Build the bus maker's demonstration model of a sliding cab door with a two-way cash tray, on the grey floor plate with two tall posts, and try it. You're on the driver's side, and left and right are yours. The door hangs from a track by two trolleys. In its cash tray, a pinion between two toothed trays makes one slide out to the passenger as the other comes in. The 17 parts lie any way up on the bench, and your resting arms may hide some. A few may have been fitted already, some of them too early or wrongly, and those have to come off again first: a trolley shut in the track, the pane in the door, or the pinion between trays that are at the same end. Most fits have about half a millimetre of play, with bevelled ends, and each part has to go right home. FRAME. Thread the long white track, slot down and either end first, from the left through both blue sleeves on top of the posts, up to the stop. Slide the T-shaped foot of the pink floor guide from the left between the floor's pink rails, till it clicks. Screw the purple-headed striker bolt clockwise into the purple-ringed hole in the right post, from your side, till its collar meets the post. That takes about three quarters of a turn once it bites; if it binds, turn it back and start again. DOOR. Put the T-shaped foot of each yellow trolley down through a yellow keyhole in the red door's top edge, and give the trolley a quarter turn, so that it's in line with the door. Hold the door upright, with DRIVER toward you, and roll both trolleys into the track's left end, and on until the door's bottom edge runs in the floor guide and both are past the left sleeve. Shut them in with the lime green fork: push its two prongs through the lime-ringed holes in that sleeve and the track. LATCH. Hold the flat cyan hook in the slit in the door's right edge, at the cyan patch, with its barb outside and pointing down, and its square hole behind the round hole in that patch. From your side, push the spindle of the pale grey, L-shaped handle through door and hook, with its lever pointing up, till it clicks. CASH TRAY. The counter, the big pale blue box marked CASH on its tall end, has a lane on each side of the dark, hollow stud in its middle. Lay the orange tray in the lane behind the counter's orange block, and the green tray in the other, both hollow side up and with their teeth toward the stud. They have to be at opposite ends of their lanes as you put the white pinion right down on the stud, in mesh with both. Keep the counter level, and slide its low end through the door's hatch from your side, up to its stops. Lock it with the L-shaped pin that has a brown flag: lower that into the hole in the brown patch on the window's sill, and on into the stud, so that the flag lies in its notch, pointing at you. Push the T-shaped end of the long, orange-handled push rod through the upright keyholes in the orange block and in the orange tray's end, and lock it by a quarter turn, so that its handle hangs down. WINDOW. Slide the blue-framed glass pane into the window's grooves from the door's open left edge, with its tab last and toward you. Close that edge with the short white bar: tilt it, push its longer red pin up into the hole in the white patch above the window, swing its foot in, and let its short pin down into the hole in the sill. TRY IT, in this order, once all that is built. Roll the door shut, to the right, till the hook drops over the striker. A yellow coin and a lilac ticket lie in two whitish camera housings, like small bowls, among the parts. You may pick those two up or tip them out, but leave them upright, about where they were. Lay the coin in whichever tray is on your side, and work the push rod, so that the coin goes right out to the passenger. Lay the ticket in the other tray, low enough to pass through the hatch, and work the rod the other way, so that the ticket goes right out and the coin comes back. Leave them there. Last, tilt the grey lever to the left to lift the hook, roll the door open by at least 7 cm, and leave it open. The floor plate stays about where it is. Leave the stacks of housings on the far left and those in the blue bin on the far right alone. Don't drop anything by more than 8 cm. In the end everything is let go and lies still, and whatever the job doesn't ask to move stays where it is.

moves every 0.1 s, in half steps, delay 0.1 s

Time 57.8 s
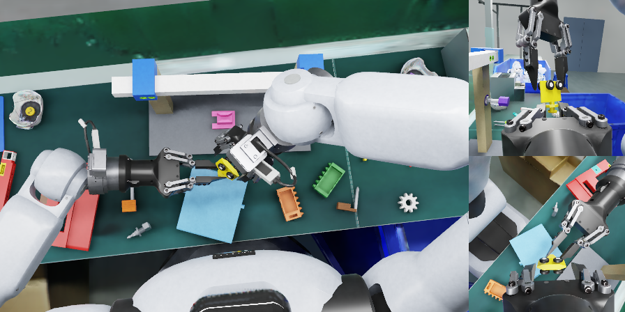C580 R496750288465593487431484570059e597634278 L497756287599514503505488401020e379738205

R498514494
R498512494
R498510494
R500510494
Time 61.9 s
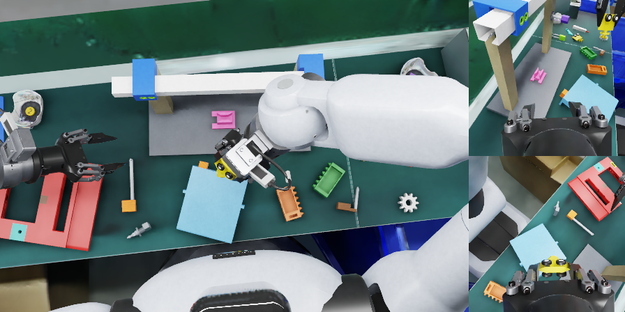C580 R496753287466593486430485570045e595634280 L442768299567570525545489411056e370712192

L407558488494462526500
L405560485494458524500e529504434
L405564481495456520500e529492434
L408568472495456518500
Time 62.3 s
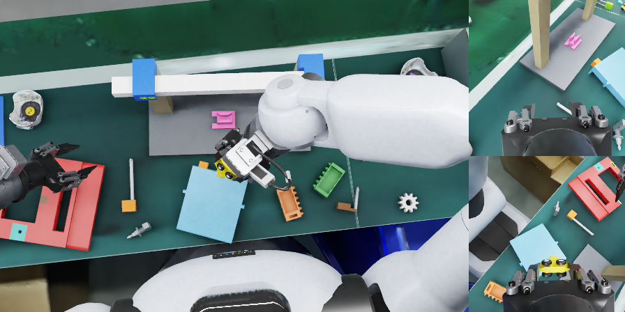C580 R496753287466593486430485570045e595634280 L420781297541582541573498431056e377715177

L414572462493454514500
L421576450491452509500e513440451
L430582437492452505500
L441584428492454501500
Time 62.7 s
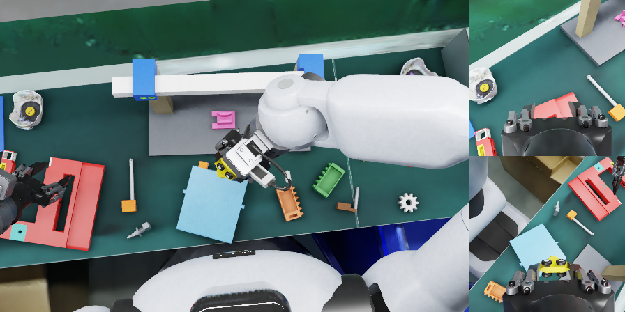C580 R496753287466593486430485570045e595634280 L402794290519585549592503461056e382709166

L460572435492460495500e535500454
L470560448494468496500e520486473
L477542462496480500500
L488532471496488500500
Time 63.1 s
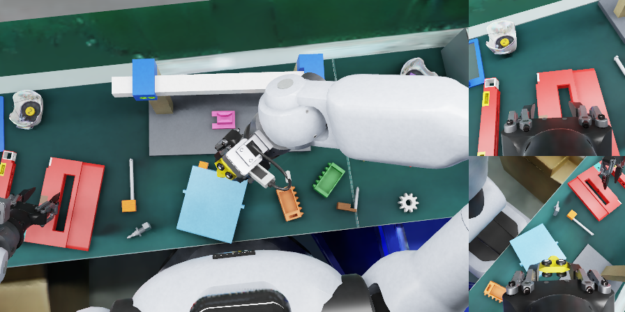C580 R496753287466593486430485570045e595634280 L395806280508586550599500484056e388709159

L495514486e492482503
L499508492e487480507
L498506494
L498504496
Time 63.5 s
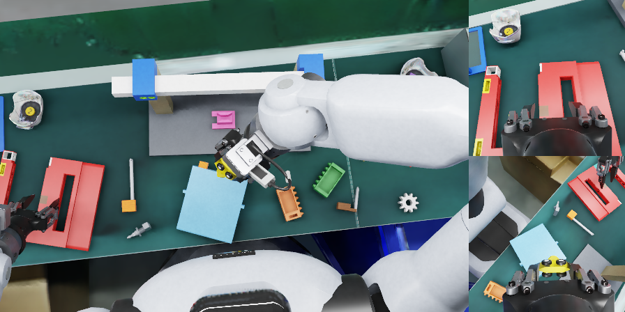C580 R496753287466593486430485570045e595634280 L394807279507586550599500486056e388707158

L500504496
L500504496
L500504496
L500504496
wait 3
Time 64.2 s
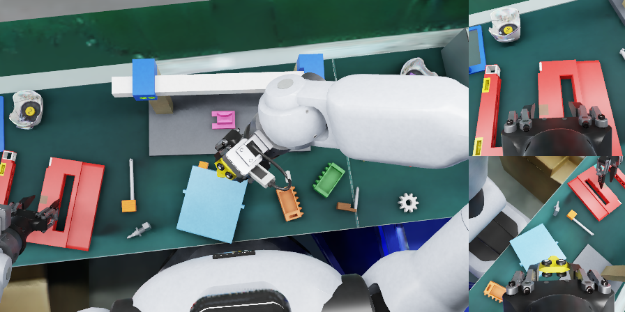C580 R496753287466593486430485570045e595634280 L394808279507586550599500486056e387707158

hold
L500516506
L499528510
L501526512e465480538
L501520510e461468541
L502520504
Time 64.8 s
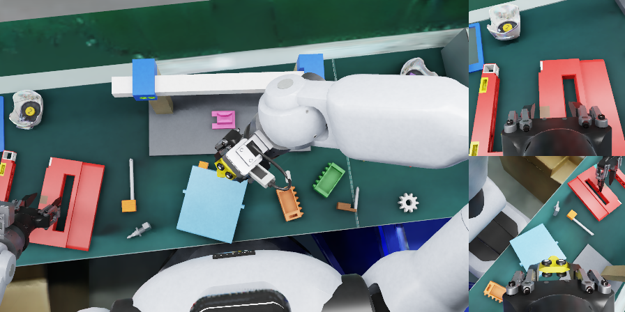C580 R496753287466593486430485570045e595634280 L394812281507586550599500486056e383705163

L502518502
L501512508e478482531
L501508510e474476534
L502510506
